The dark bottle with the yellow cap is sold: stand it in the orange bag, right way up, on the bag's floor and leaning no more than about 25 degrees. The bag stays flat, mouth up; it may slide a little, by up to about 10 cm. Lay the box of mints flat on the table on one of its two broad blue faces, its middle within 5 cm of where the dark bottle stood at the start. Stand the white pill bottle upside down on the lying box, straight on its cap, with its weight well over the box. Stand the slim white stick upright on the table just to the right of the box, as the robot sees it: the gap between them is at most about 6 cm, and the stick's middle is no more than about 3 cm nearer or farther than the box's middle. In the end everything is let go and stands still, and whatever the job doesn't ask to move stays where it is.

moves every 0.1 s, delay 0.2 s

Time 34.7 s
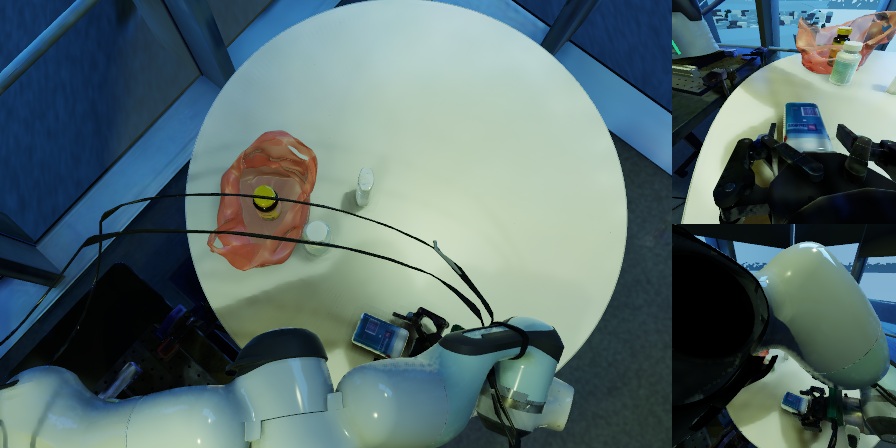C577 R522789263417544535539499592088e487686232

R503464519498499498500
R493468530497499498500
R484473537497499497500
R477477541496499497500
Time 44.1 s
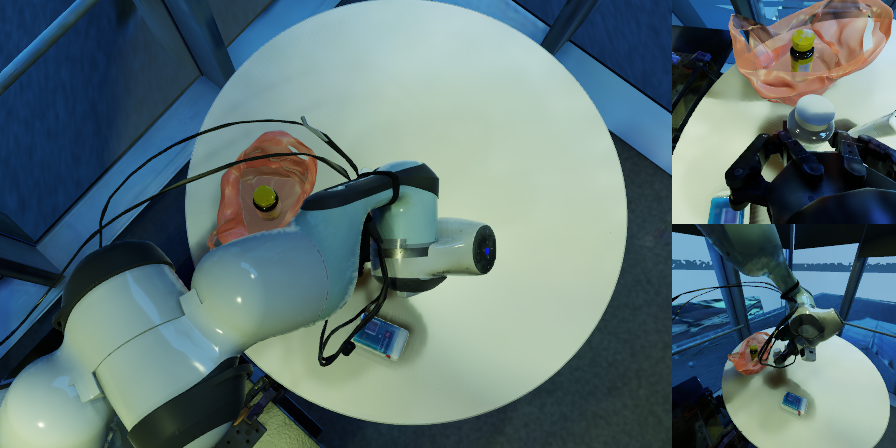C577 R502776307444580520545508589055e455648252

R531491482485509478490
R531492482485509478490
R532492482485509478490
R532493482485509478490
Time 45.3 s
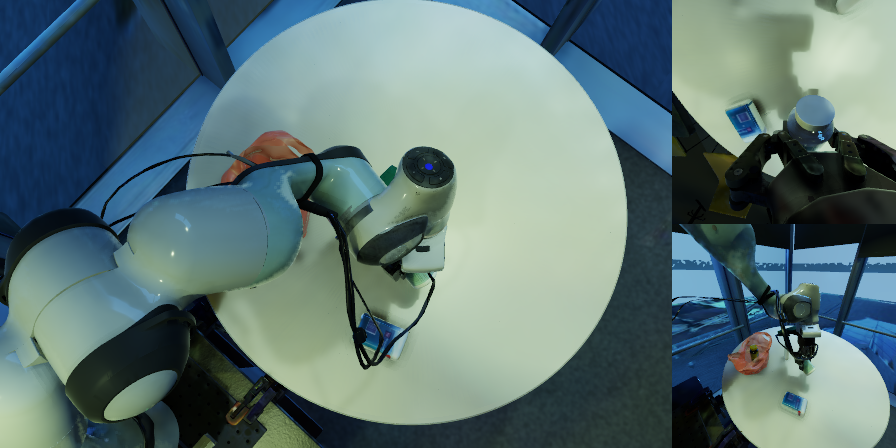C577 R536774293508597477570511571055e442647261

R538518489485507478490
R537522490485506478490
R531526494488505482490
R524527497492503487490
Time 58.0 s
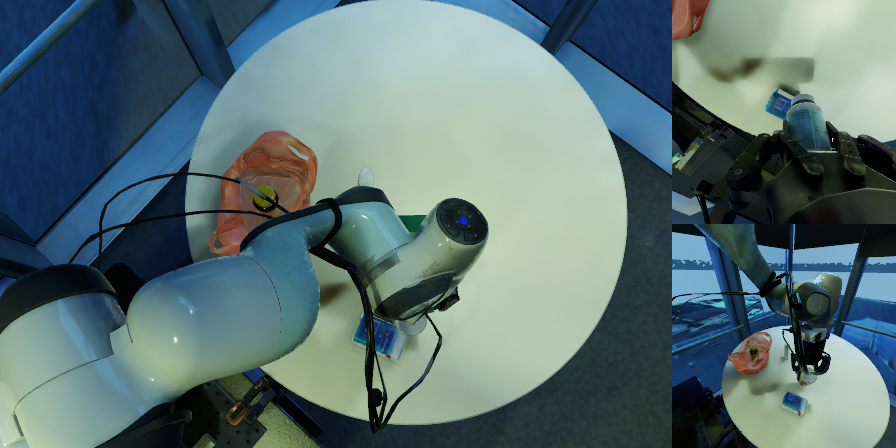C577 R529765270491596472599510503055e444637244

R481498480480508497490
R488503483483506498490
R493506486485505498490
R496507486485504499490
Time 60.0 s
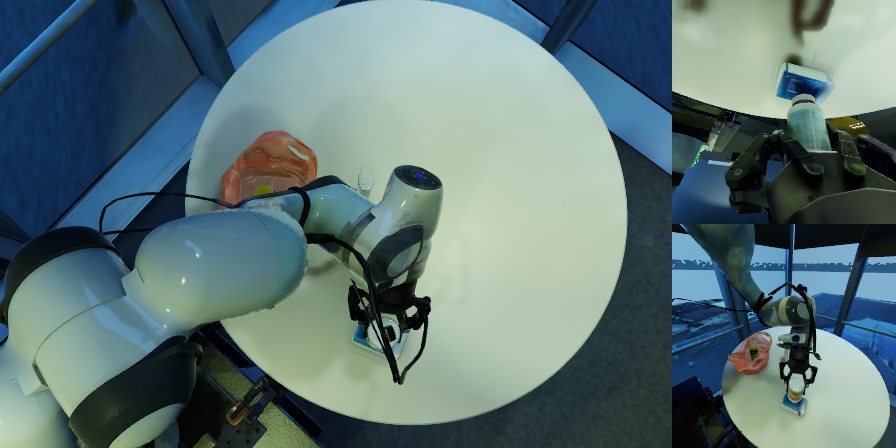C577 R520772261492580440599500486055e444643254

hold
hold
hold
hold
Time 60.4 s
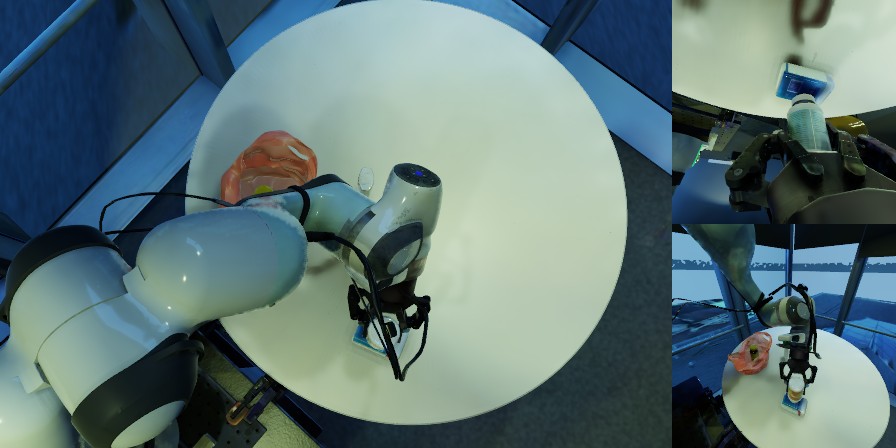C577 R520772261492579439599500486055e445643255

R499503499
R499506499
R500509499
R500512499
R500513499
R501512500
R502510501
R503508502
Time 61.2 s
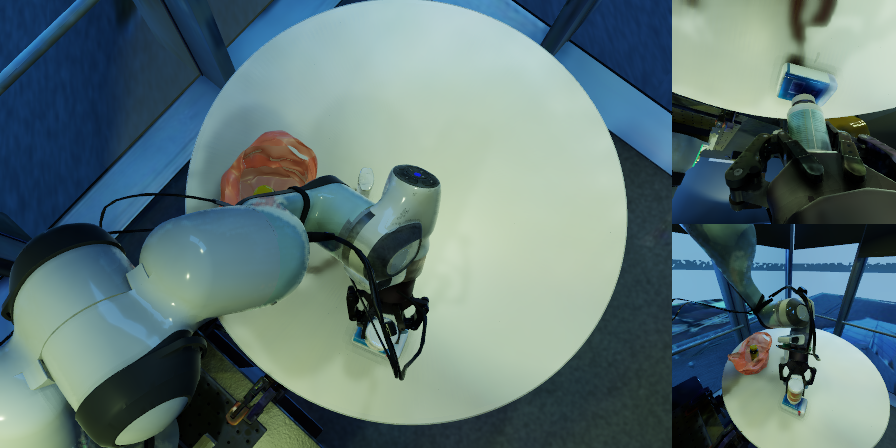C577 R520773260491578438599500486055e445644256

R503507502
R503506502
R503506502
R503506502
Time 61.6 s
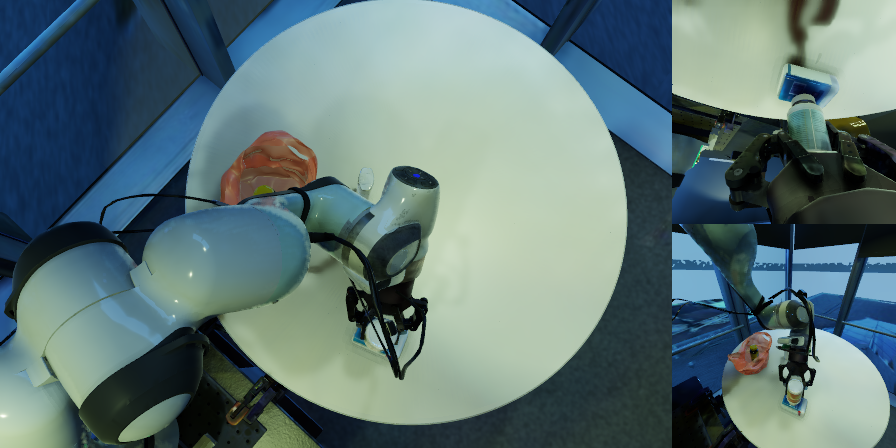C577 R519774260491578438599500486055e445645256

R502505501
R501504500
R499502500
hold
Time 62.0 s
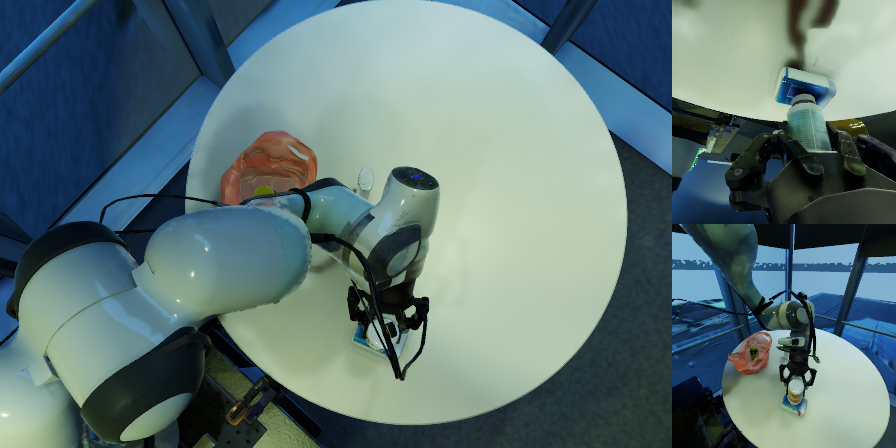C577 R520775261492579439599499486055e446645256

R498500500
R498500500
R498500500
R498500500
R498500500
R498500500
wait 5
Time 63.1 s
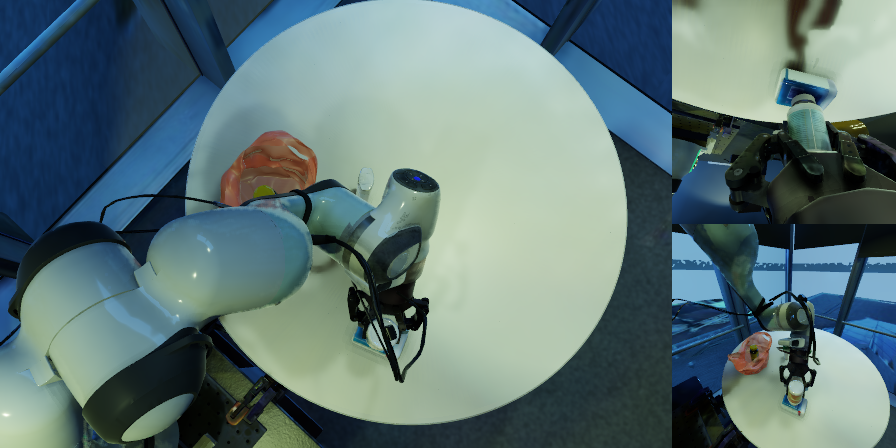C577 R520776261492579440599500486055e446645256

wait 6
R499499500500499501515
R499499500500499501515
R500499500500499501532
R500499500500499501526
R500495502500499501517
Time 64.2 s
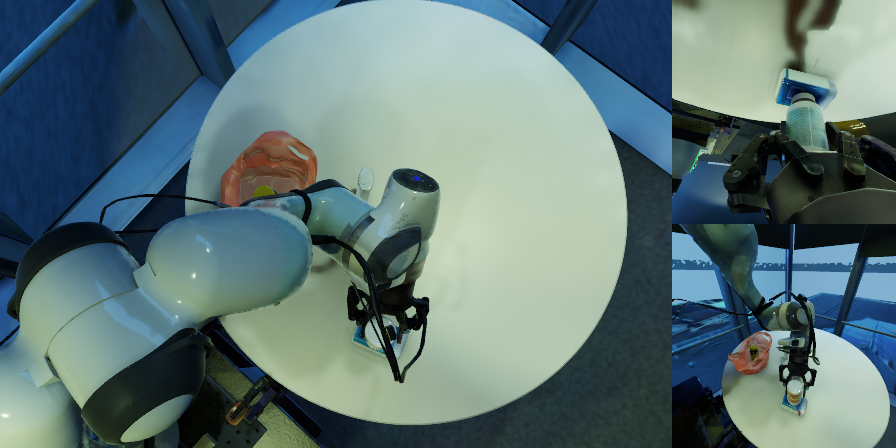C577 R520776261492579440599500486066e446645256

R500490504500499501508
R501479509
R501468513
R501460521500500501500
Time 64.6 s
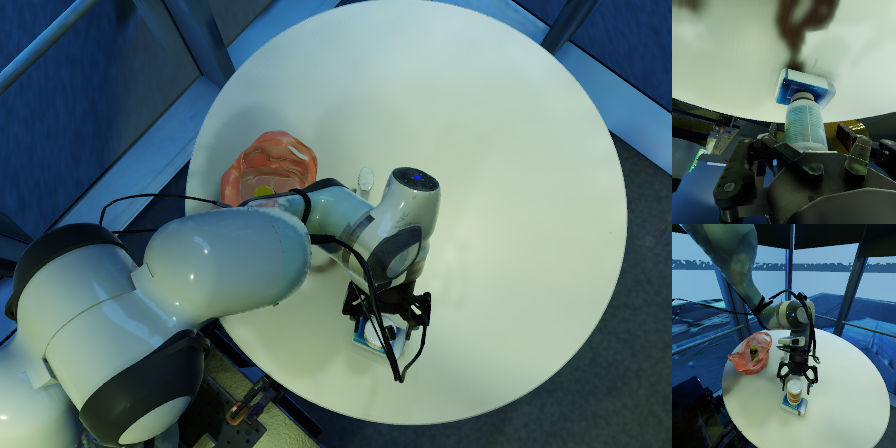C577 R520775261492580440599500487087e445644255

R502457528502500500500
R501461537505499500500
R500467542508499500500
R498475545509499500500
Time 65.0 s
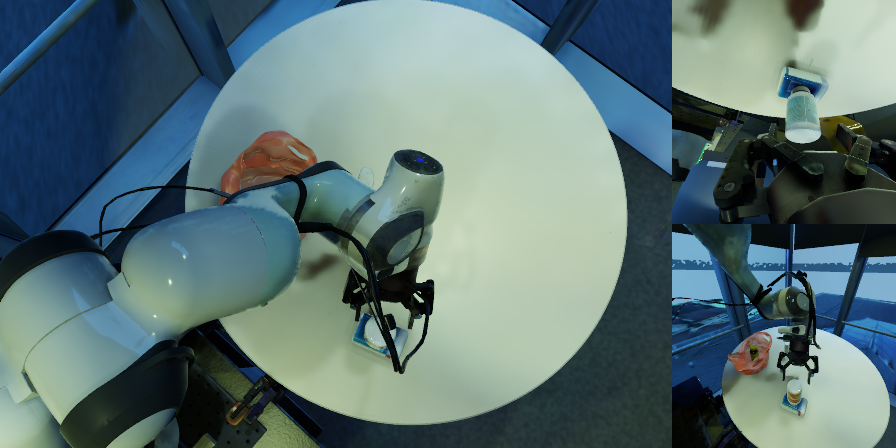C577 R521765267493582443599499487087e442641253

R498481546510498500500
R497487548510498500500
R498491549511498500500
R499495552512498499500
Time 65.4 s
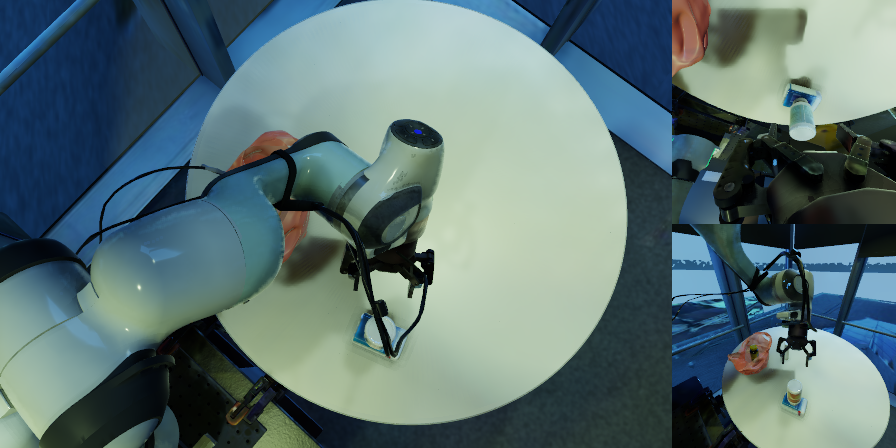C577 R519757281494588453599500488087e439638251

R500498552512498499500
R500500552512498499500
R500501553512498499500
R500502553513498499500
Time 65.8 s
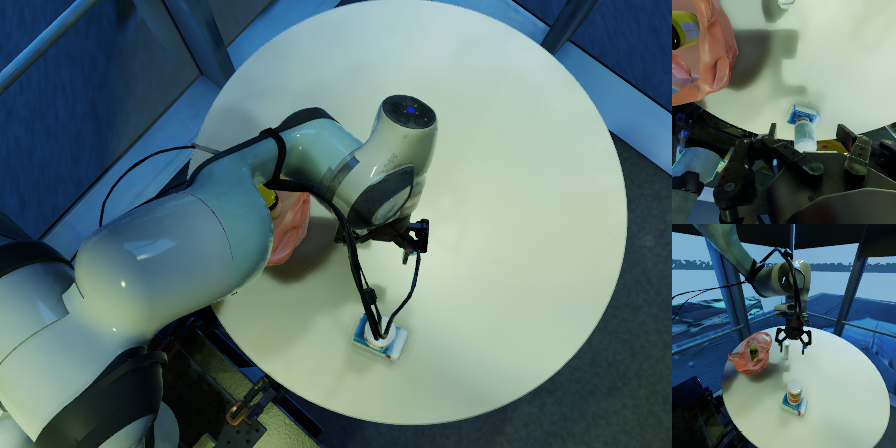C577 R517755294496593464599501489087e438637250

R500502553513498499500
R500504553512498499500
R500506553512498499500
R500509551511498499500
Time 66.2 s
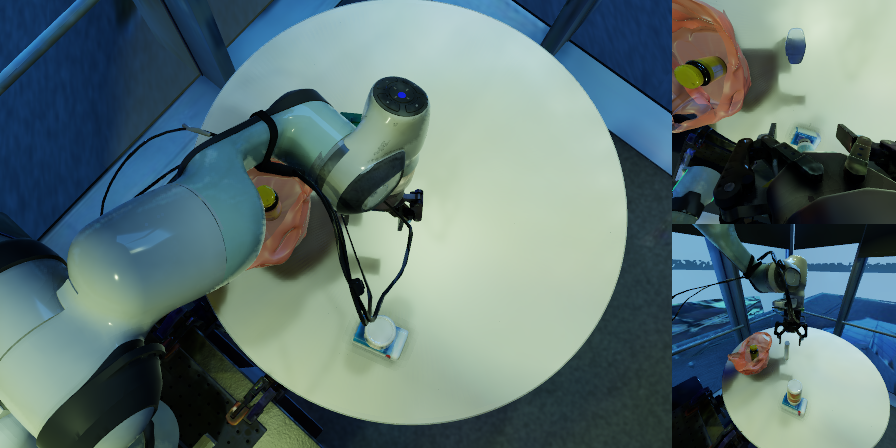C577 R515754309497597478600501491087e437638251

R501512547510498499500
R503515540508498499500
R505514528505499499500
R505516523504499499500
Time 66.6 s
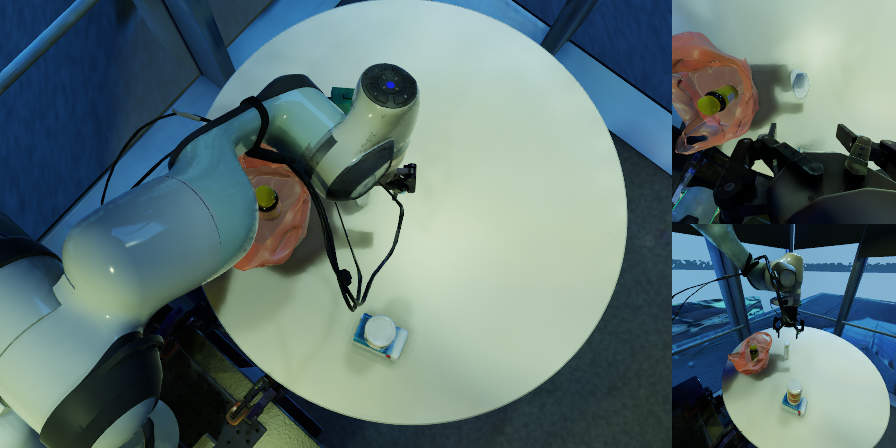C577 R513754323499600491600501493087e437638252

R506517521503499500500
R505517521503499500500
R504517519503499500500
R505517518
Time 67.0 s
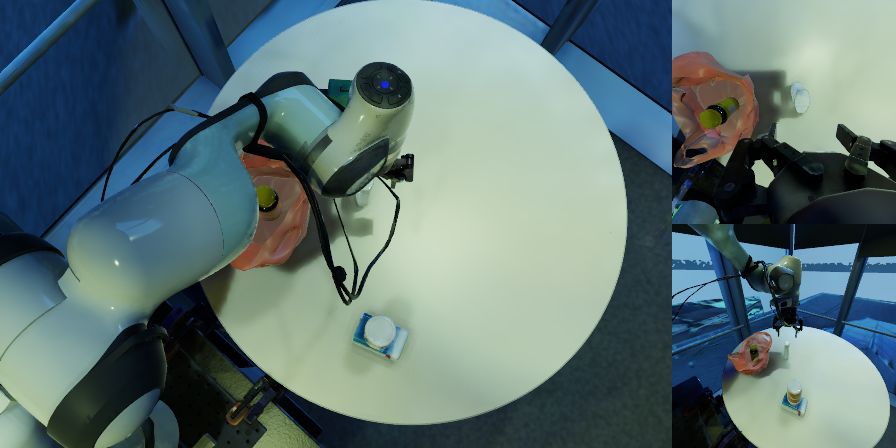C577 R513756327500600495600500494087e437639253

R504516517502499500500
R505517514
R505518513502499500500
R505517511
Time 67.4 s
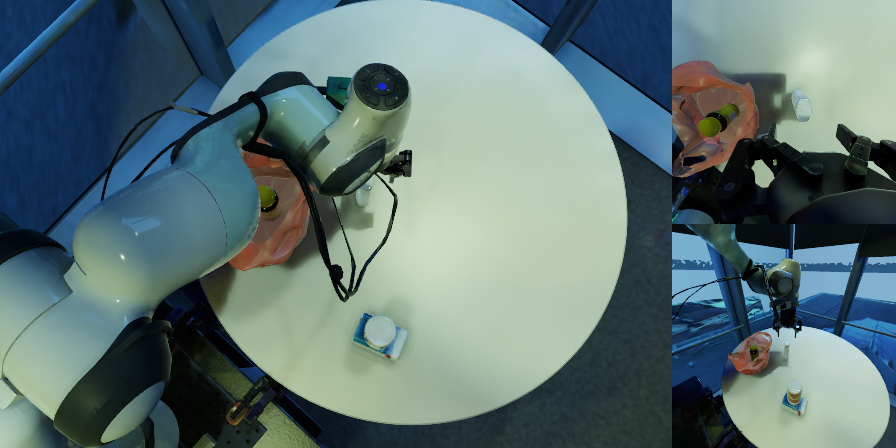C577 R513758330500600498600500494087e438640255

R505515509
R504513507
R504511506
R504510506
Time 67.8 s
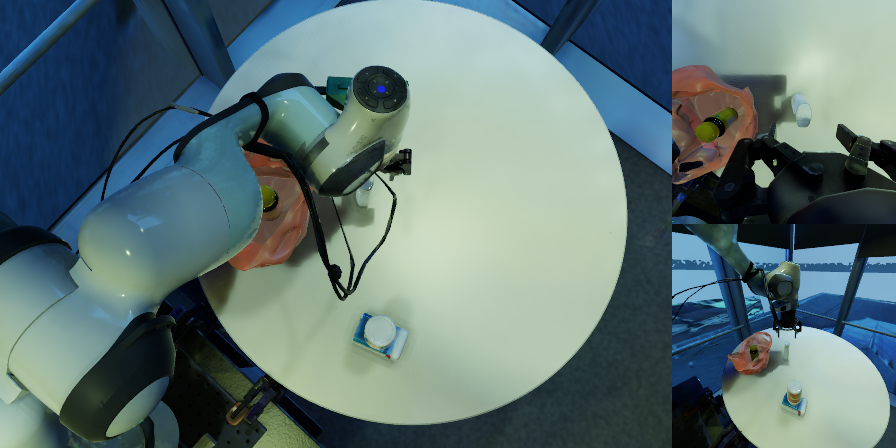C577 R513760332500600500600499494087e438641256

R504509506
R504506505
R503503504
R502500503
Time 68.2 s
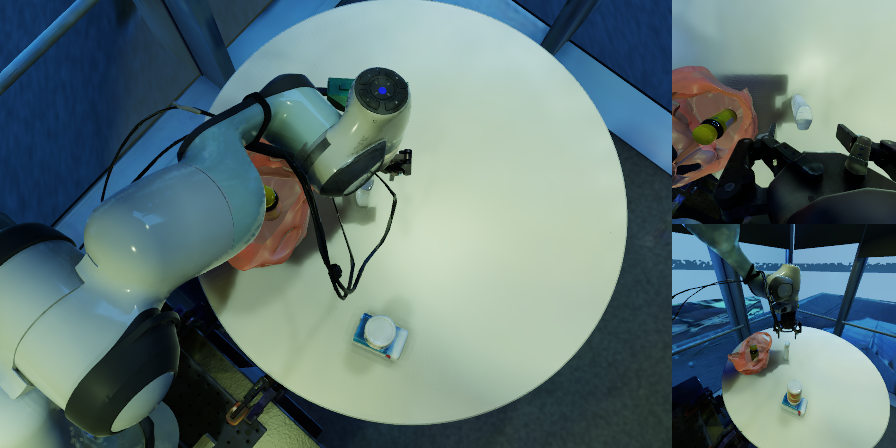C577 R513762333500600500600500495087e439642257

hold
R499498500
R498498498
R498499498
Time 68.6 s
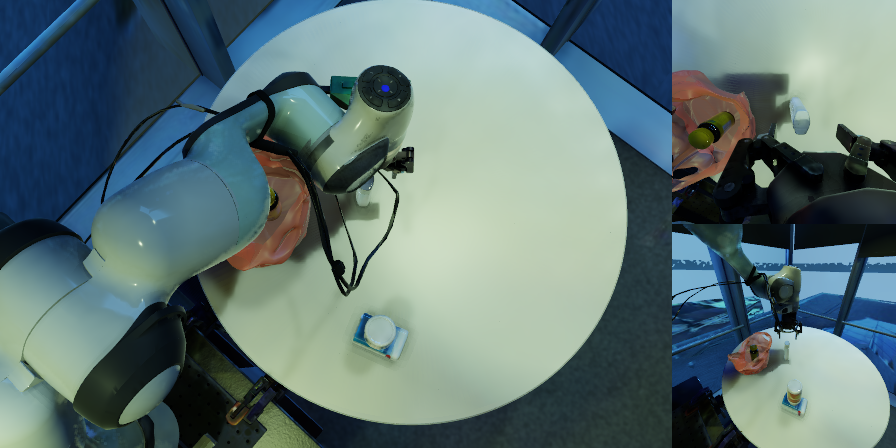C577 R514763334500600500600500495087e440643258

R497499498
R497499498
R497499498
R498499497
R498499497
R498499497
R498499497
R499499498
R499499498
R499499498
R499499498
R499499498
R499499498
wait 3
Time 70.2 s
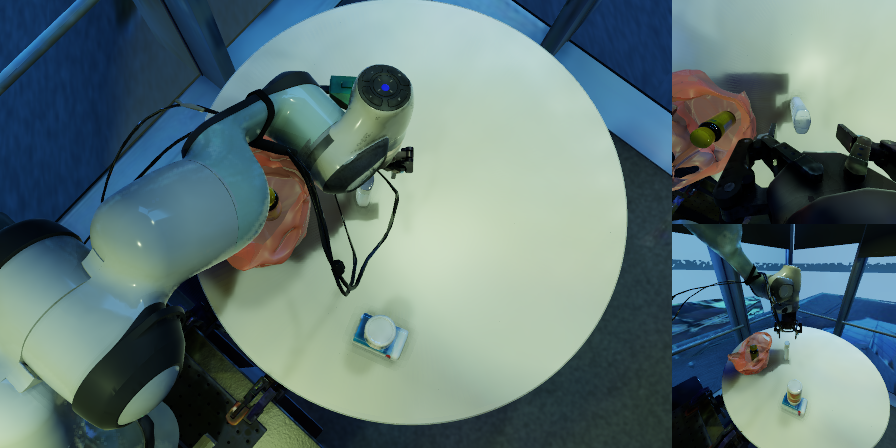C577 R514762334500600500600500495087e440643258

hold
hold
hold
hold
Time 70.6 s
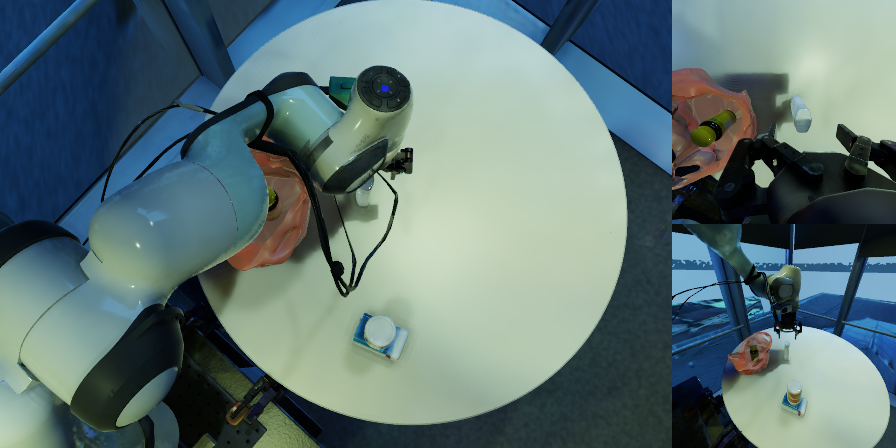C577 R513762333500600499600500495087e439642257

R501506500501500500474
R501511500501501500474
R501522500501501500476
R502529501501500499487
R504533502
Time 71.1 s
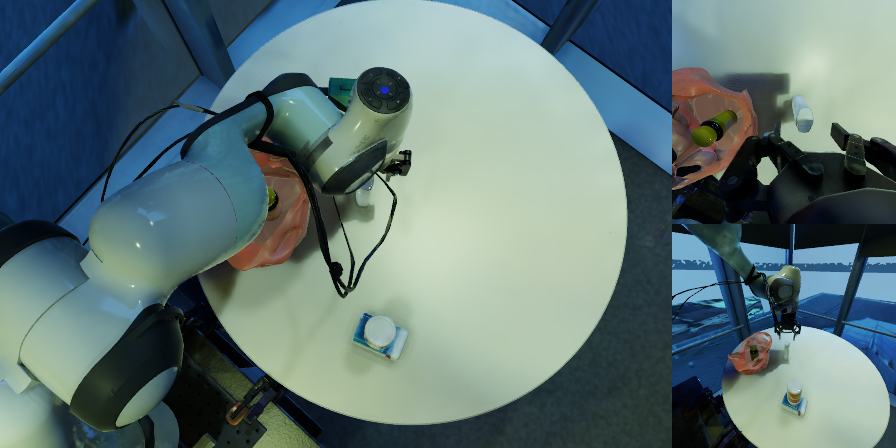C577 R513764332499600499600501494065e440643258

R505533504
R505529505
R505524506
R505520507
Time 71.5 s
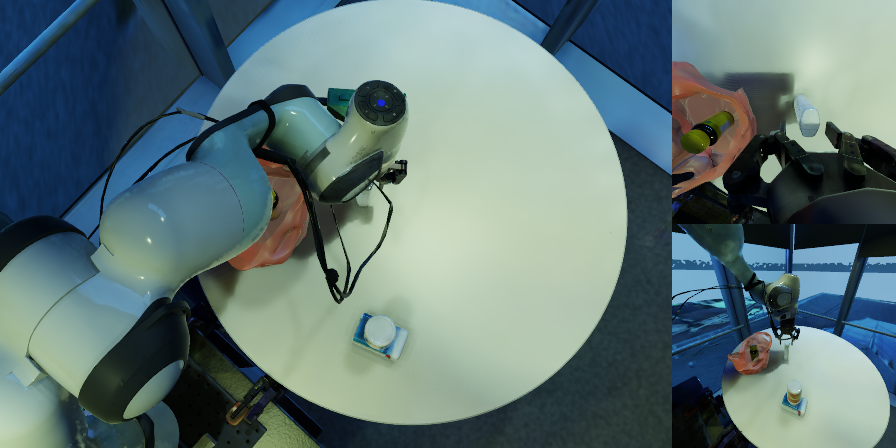C577 R512770331499600499600501494062e440644259

R505516507
R505515507
R505516507
R504516507
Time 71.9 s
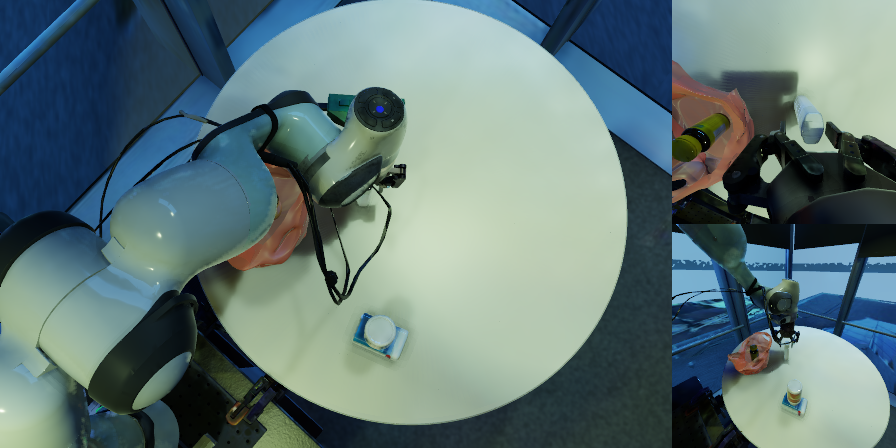C577 R512775331499600499600501494062e442646261

R504515507
R504514508
R504511508
R504509508
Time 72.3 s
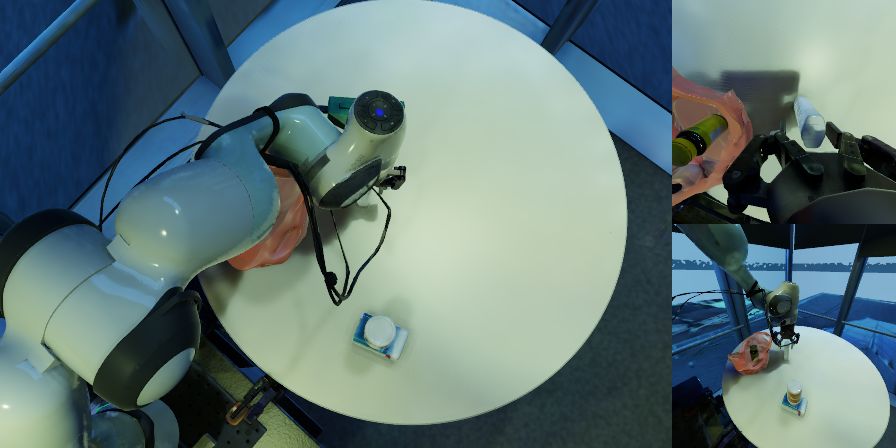C577 R512777331499600499600501493062e442647262

R504508508
R504507508
R504507507501499500460
R504505505501500500460
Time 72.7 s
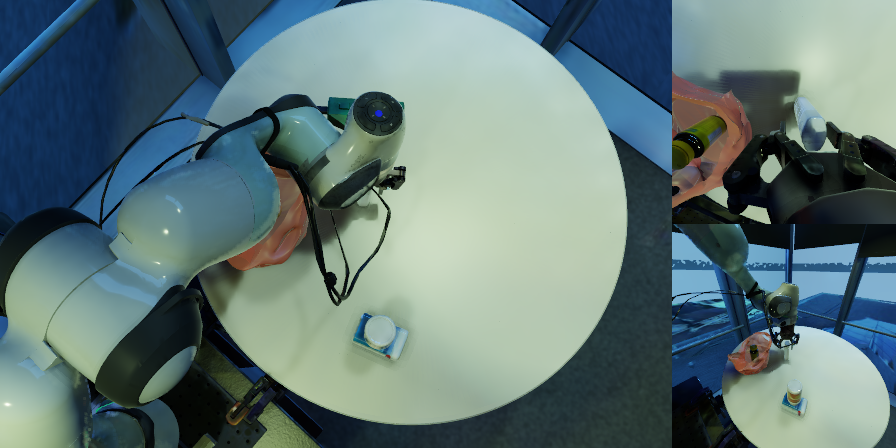C577 R513778331500600499600500494062e442647262

R504503504500500500460
R504500503500500500460
R503499502500500500461
R502498500500500500470
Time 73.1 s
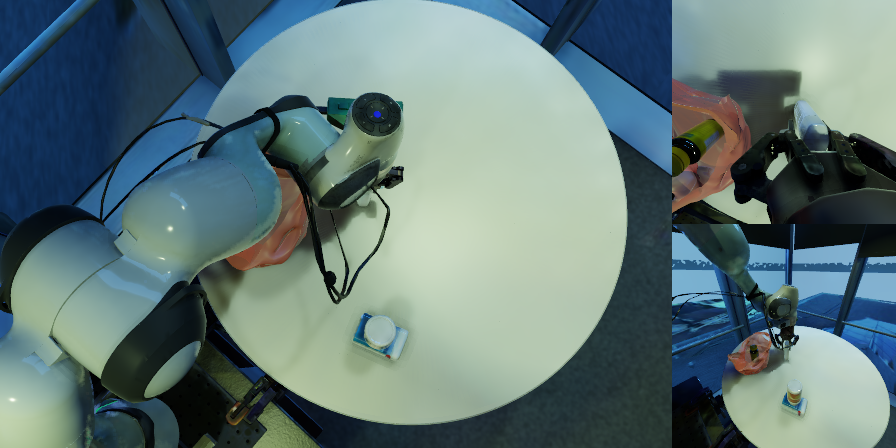C577 R513780333500600500600500494031e443648263

R501498499500500501470
R500498499500500501470
R499499499
R498499499
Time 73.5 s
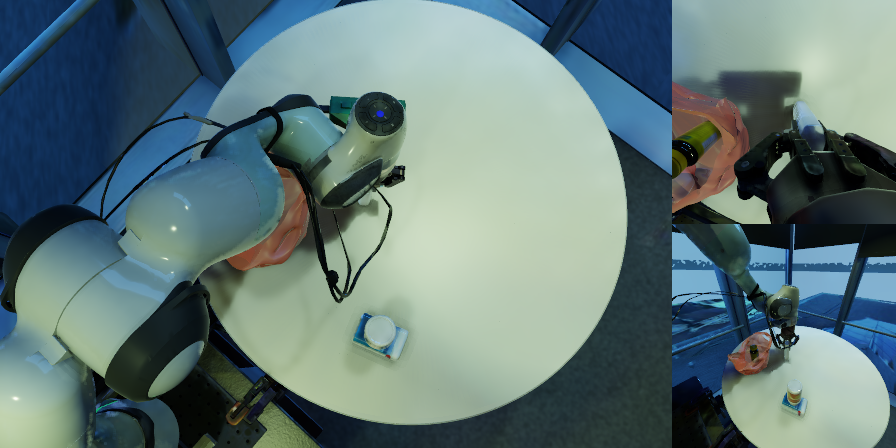C577 R514780333500600501600500494030e444649263

R497499499
R497499499
R498499499
R499499499
hold
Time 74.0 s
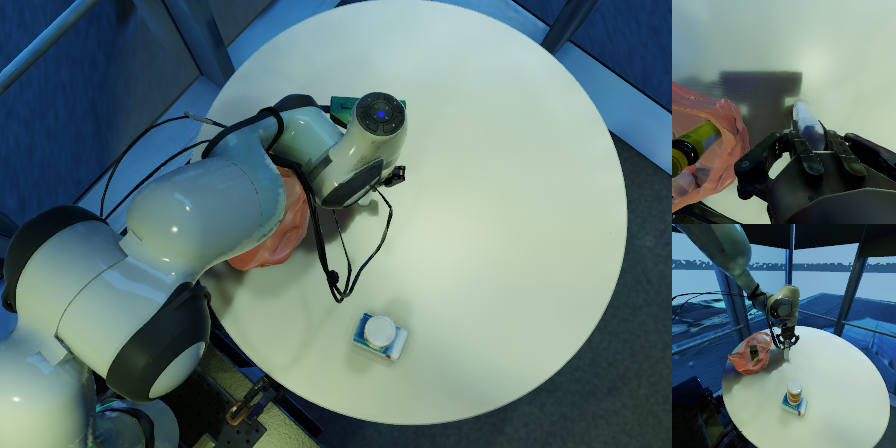C577 R514780333500600500600500494030e444649263

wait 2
R500493499
R500488499
R501475497
R502464494
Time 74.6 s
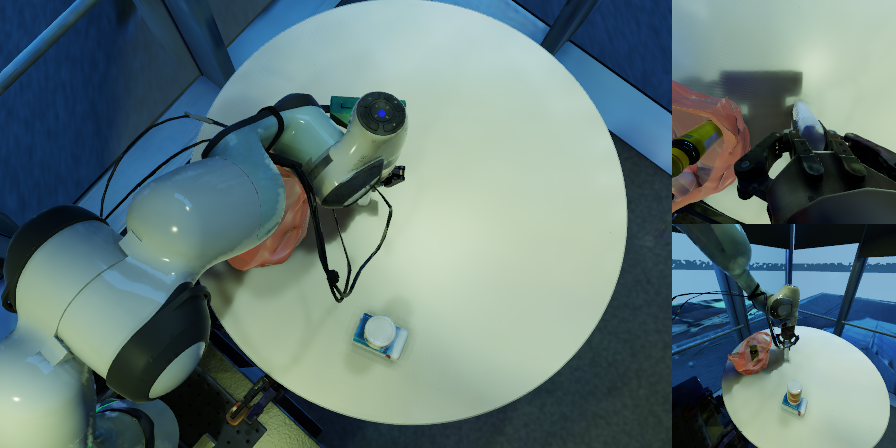C577 R514779333499600500600501494030e444649263

R508457485
R513456476
R519462466
R522471459
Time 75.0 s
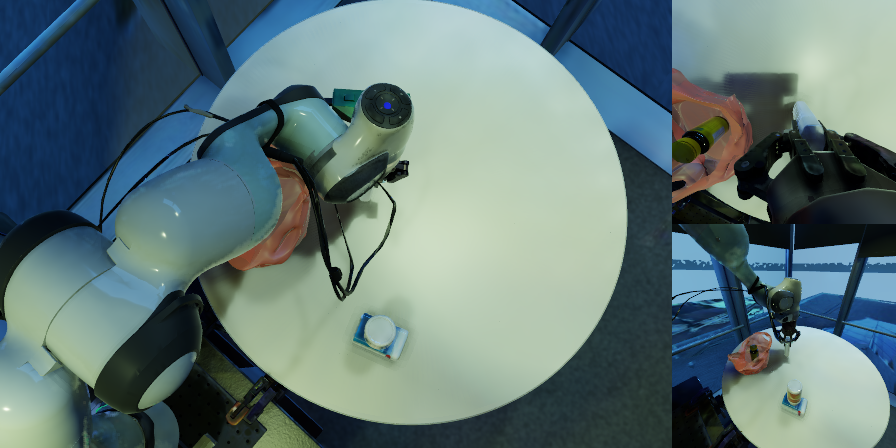C577 R515771333499600501600502494030e442646260

R523480454
R522487452
R520492451
R519495452
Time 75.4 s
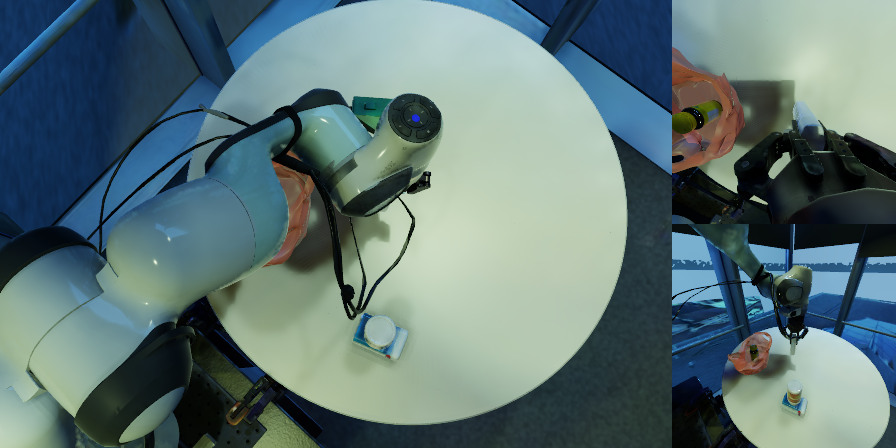C577 R523762324499600501600502494030e442642255

R518496451
R517496451
R515495450
R513495450
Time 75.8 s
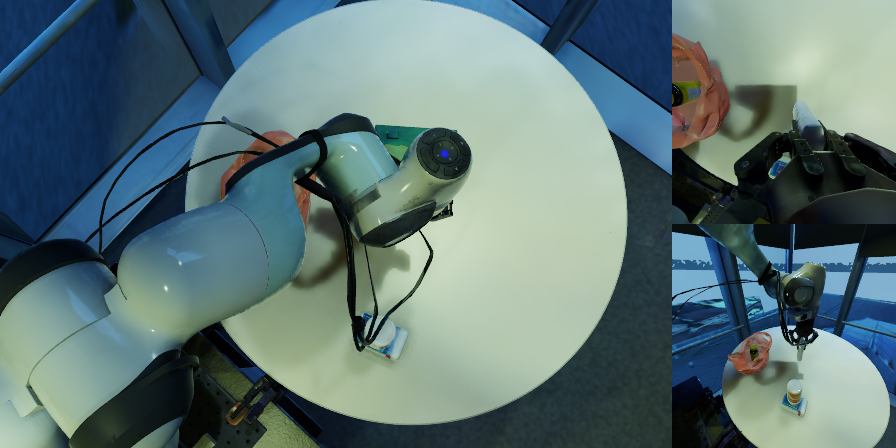C577 R531761311499600501600501494030e444641250

R510494449
R508494449
R505494449
R503495448
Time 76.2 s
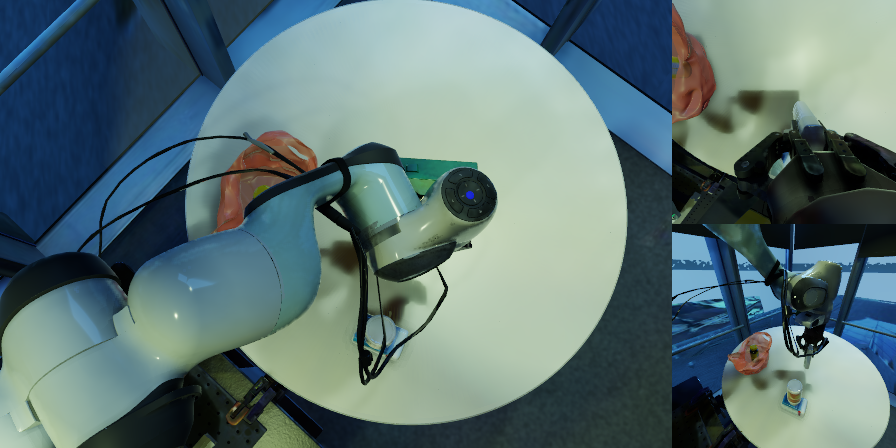C577 R538760297499600500600501494030e446639246

R500495448
R498495448
R495495448
R493495448
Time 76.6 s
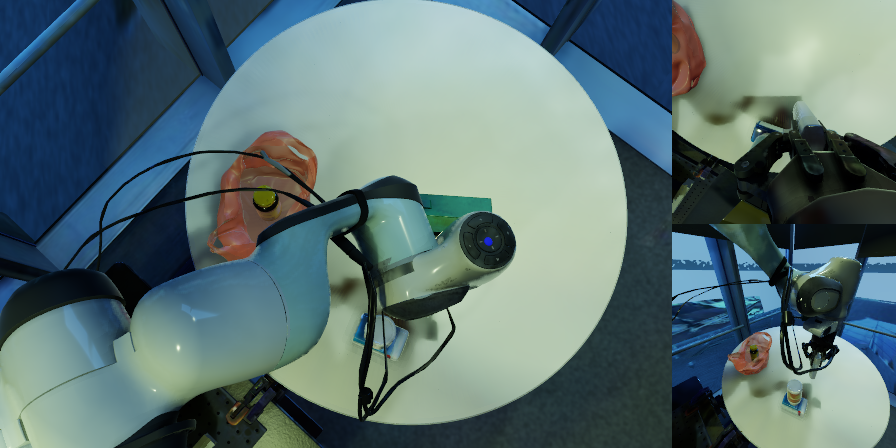C577 R542759283498600500600502494030e446637242

R492496448
R492498448
R492502448500500497490
R492507449500499496490
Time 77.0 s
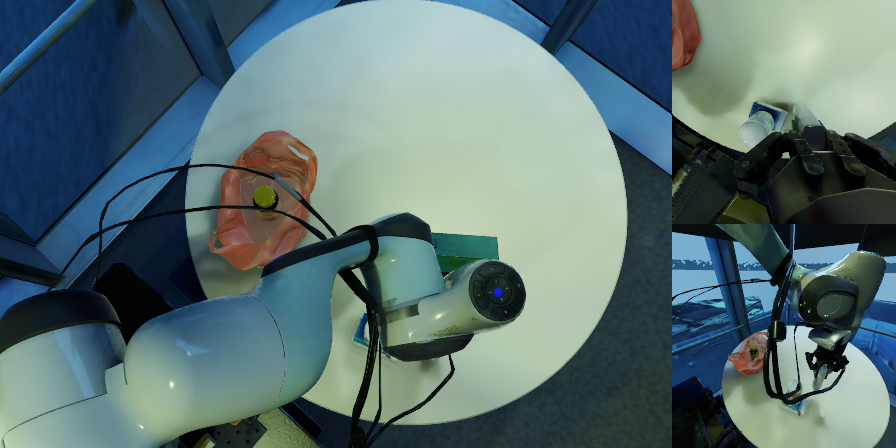C577 R542758268497600500600503494030e445635237

R492516452500499496490
R492523455500499497490
R493530465500500497490
R495533474
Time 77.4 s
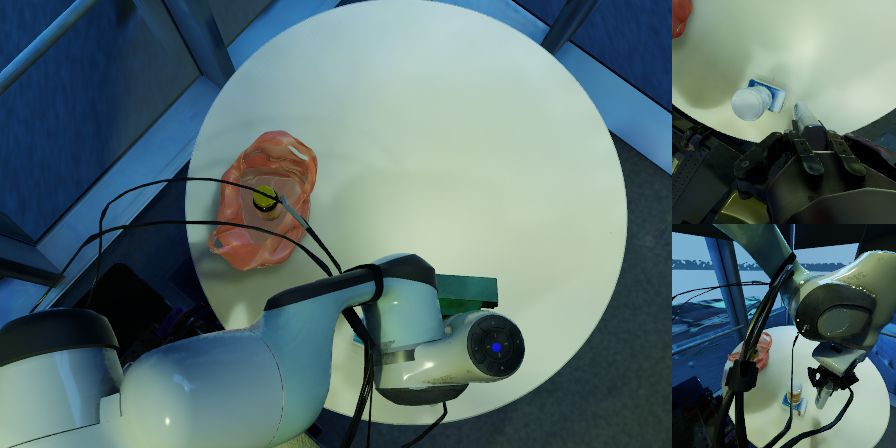C577 R542761253497600501600503494030e444634232

R497531483500500497490
R499530489
R500527494
R501524496
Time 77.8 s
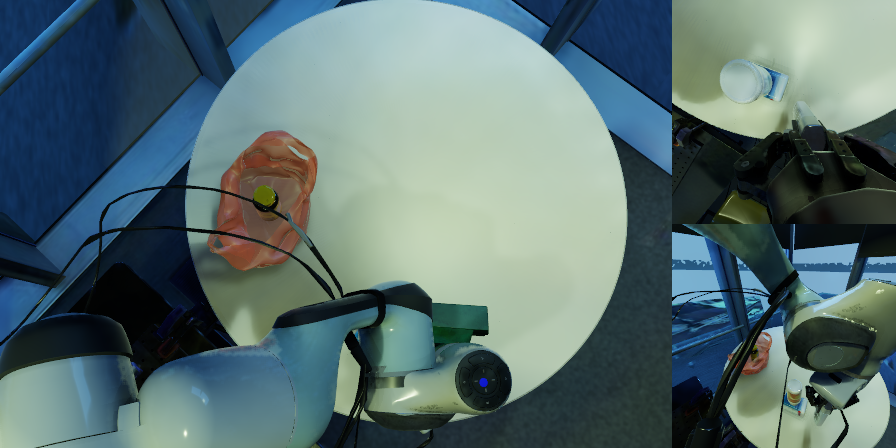C577 R540769246497600501600503494030e446634232

R501520497
R501515497
R501513497
R501512497
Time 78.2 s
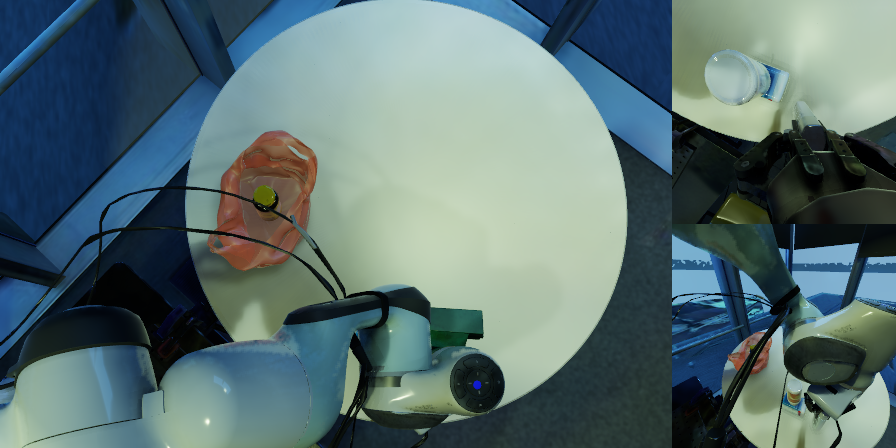C577 R540775245497600501600503494030e449637234

R501512498
R501511498
R501511498
R501510498
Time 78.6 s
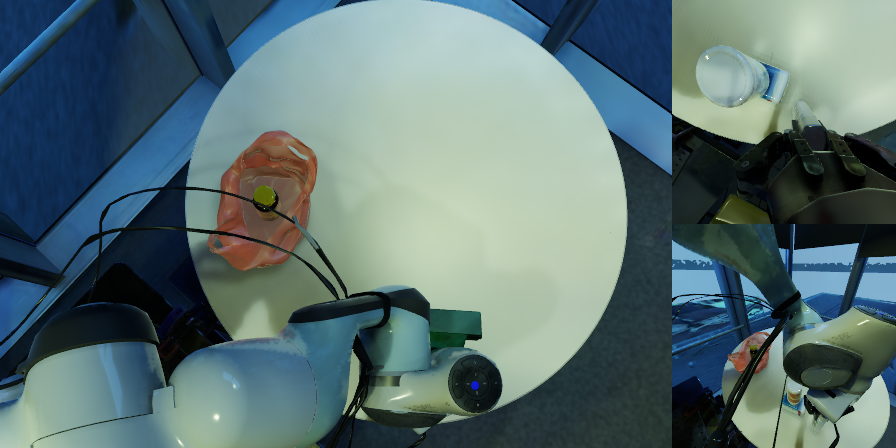C577 R540777245497600501600503494030e450638234

R501508498
R501506498
R502504498
R502503498
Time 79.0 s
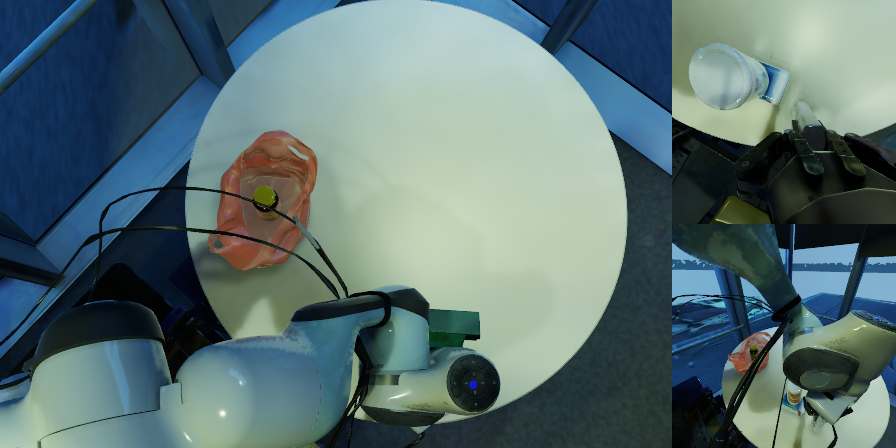C577 R540779245497600501600503494030e451638235

R500503498
R499503498
R498502499
hold
